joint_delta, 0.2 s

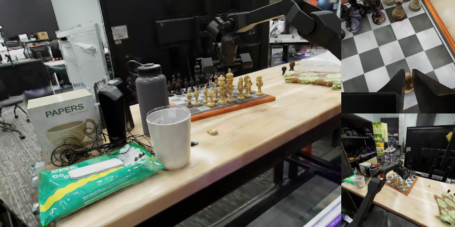R joints -3 141 132 -49 18 24, 598 -83 98, 50 -33 -80, -54 -84 1, 7. Camera -65 581 295, 81 -48 -35, -54 -84 -11

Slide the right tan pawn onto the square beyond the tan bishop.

R497498513468489508494
